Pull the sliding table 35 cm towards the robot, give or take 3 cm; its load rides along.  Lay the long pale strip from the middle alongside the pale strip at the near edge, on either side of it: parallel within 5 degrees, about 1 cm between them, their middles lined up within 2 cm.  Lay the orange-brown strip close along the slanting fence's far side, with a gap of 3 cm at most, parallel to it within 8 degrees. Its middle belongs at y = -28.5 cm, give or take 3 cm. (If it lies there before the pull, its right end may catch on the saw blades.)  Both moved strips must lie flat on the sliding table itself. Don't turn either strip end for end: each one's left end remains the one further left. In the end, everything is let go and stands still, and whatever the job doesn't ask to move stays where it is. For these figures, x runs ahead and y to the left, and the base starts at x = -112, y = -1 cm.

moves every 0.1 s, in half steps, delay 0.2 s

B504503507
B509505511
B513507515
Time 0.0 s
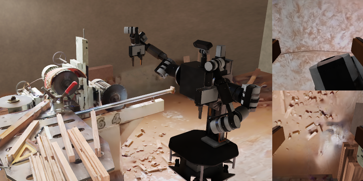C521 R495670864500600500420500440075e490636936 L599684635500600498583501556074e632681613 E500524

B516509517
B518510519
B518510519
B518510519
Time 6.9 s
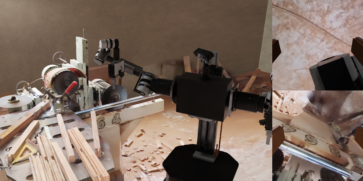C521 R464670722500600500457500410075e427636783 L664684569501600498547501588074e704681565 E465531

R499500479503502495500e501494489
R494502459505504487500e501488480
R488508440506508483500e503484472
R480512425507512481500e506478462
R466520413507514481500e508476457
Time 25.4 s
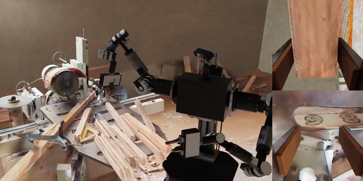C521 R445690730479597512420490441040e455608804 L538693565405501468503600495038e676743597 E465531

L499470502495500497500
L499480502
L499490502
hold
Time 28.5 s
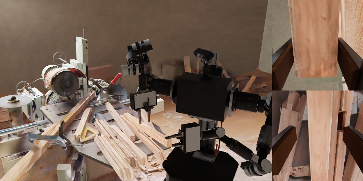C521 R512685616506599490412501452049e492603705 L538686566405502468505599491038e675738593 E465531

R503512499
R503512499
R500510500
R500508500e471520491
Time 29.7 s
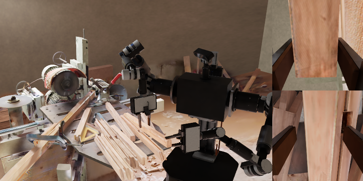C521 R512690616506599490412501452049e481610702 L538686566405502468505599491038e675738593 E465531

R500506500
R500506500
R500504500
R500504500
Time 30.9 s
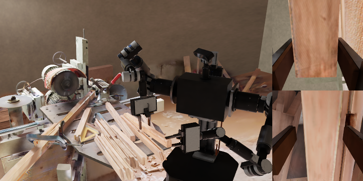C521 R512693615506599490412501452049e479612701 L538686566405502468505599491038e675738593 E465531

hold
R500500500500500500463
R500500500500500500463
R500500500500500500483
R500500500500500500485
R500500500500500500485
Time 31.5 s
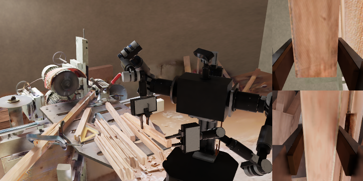C521 R512693615506599490412501452028e479612701 L538686566405502468505599491038e675738593 E465531

R500500500500500500485
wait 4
L502500501498500499527
L502500501498500499527
R500494500502500501490 L512500504500500500510
R500490500505500503490 L520500506
R501488498 L520500506
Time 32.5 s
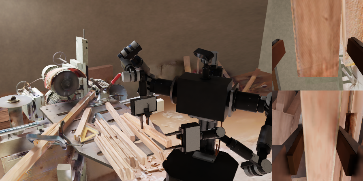C521 R512693616506599491412501452028e480612701 L539686566405502468505599491065e675738593 E465531

R502490496504498502490 L520500506
R501490498 L518500505
R501492498504500502490 L515500506
R500494500 L510500503
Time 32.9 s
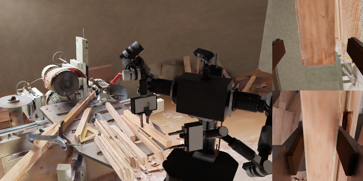C521 R512690616504600494412501452029e482612699 L543686568405502468505599491065e678740593 E465531

R501492498504500502490 L510492503
R501488498505500503490 L515482506
R502486496505500503490 L520478506
R501486498505500503490 L520478506
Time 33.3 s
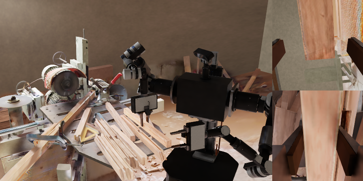C521 R512688616503600497412501452028e485613697 L545685568405502468506599491065e679740592 E465531

R501490498503500504490 L513484505
R501496498 L505492503
hold
hold
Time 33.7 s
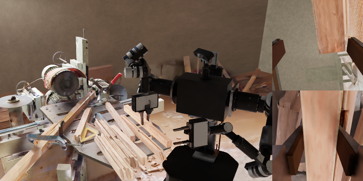C521 R512686615501600500412501452028e488614695 L548681569405502468505599491065e680738591 E465531

hold
R478492500e491500504
R416474501497510501490e462494521
R336452512492522503490e427488545
R269438533491530504490e400484572
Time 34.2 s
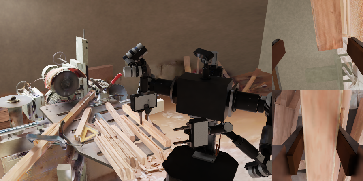C521 R508684615500600500412500453028e485613697 L548681569405502468505599491065e680738591 E465531

R224436566492538503490e385488591
R204444605491542500490e377496612
R209460644494544499490e380504627
R235480671496542498490e393516627
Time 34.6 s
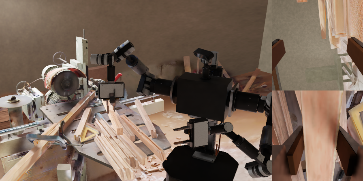C521 R456672626497600494403496475028e465611712 L549681569405502468505599491065e680738591 E465531

R267498683498538495490e407524627
R319512674499534493490e428528609
R373520641498526495490e449524589
R431514586500514496490e473516552
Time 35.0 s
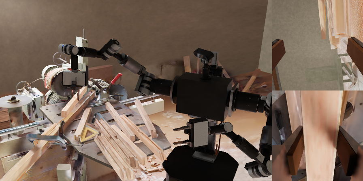C521 R402669663498600493400498505028e444614738 L548681570405502468505599491065e680738591 E465531

R477506531e490508515
R495502504
hold
hold
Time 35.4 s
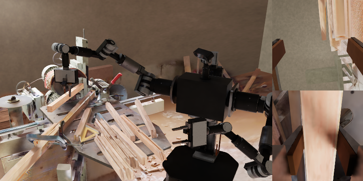C521 R389671680499600493401500515028e437618750 L547681570405502469505599491065e679738590 E465531

hold
R500504513e497500514
R501514550503502499490e492500552
R506526590507502499490e484504588
R511536609508502497490e482512610
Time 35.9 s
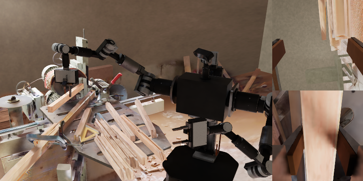C521 R389672682500600494401501515028e437618753 L547681570405502469505599491065e679738590 E465531

R519540602505500498490e485522612
R520538583504498500490e488526597
R514524550e493518562
R506510519e498508526
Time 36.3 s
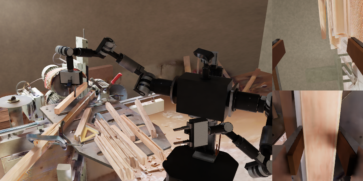C521 R392680702500600500401500515028e434620772 L548681570405502468505599491065e680738591 E465531

hold
hold
hold
hold
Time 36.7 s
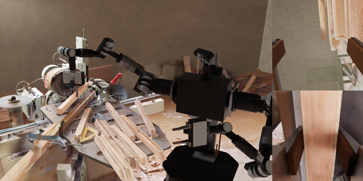C521 R393683708500600500401500515029e433623780 L547681570405502469505599491065e679738590 E465531

R500512500
R500524500
R500526500
R499524502500498500490
R499524502
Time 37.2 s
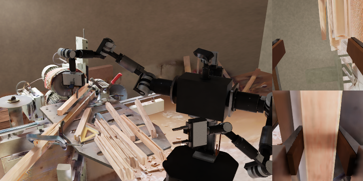C521 R393686708500600500401500515029e432624780 L547681570405502469505599491065e679738590 E465531

R502522501
R502516501
R500514500
R500514500
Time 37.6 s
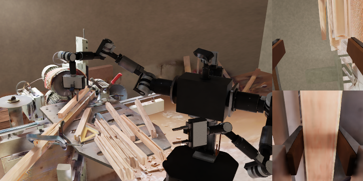C521 R393690708500600500401500514029e431625782 L547681570405502469505599491065e679738590 E465531

R500514500
R499514502
R499512502
R500510500
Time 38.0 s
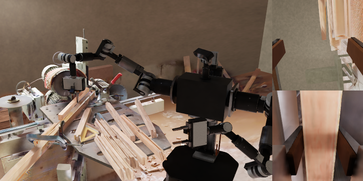C521 R393693708500600500401500514029e431626782 L547681570405502469505599491065e679738590 E465531

R500510500
R500508500
R500508500498500499490
R500508500
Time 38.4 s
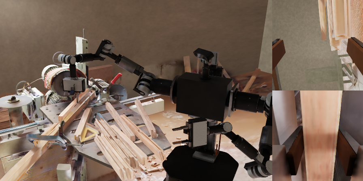C521 R393695708500600500401500514029e430627783 L547681570405502469505599491065e679738590 E465531

R500506500
R500504500
R500504500
R500506500
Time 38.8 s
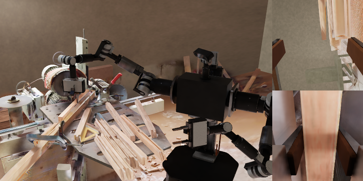C521 R393697708501600499401501514029e430628783 L547681570405502469505599491065e679738590 E465531

R501506503
R501506503
R500504500
R500504500
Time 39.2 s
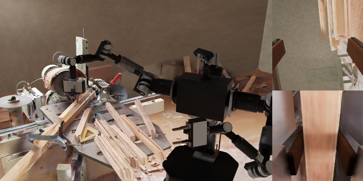C521 R393698708501600499401501514029e430628783 L547681570405502469505599491065e679738590 E465531

R500506500
R500506500
R500504500
R500504500
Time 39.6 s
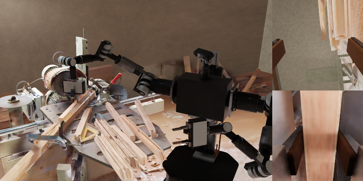C521 R393699708501600499401501514029e430629784 L547681570405502469505599491065e679738590 E465531

hold
hold
hold
hold
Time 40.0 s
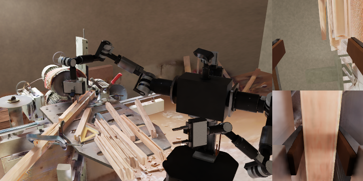C521 R393699708501600499401501514029e430629784 L547681570405502469505599491065e679738590 E465531

R500498500499500502514
R500496500499500502513
R500484500500500500505
R500474500
R500472500
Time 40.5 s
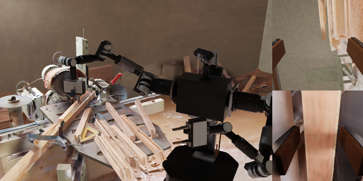C521 R393699708500600499401500515041e430628784 L547681570405502469505599491065e679738590 E465531

R500472500
R499472497
R499482497
R500482500
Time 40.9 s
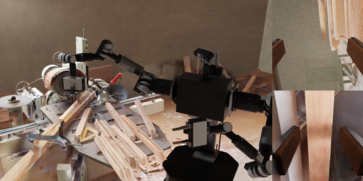C521 R393693708500600499401500515041e431627783 L547681570405502469505599491065e679738590 E465531

R500474500
R500472500
R500472500
R501472498
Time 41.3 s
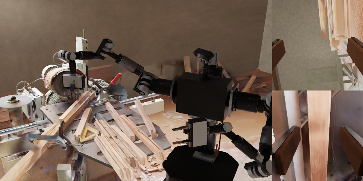C521 R393688708500600499401500515041e432625782 L547681570405502469505599491065e679738590 E465531

R501482498
R500492500
hold
hold
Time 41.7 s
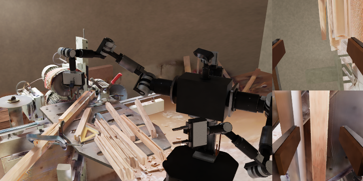C521 R393684708500600499401500515041e433623781 L547681570405502469505599491065e679738590 E465531

hold
R525494468499492502500e507486486
R596482392496470507500e529452447
R690482330495450509500e558416408
R763504326500440504500e584402383
